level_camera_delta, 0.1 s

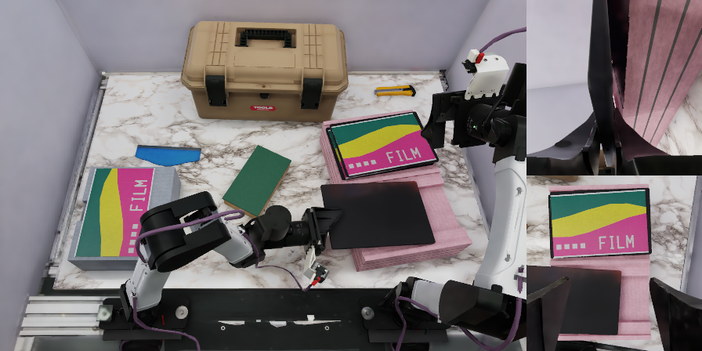R 369 623 458, -12 64 76, 99 -1 16, 85. L 177 848 361, 98 14 13, -14 99 -1, 10. Camera 960, 0 87 49, 100 0 0

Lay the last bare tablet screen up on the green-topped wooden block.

R499501498499500501501 L497476499501500492490
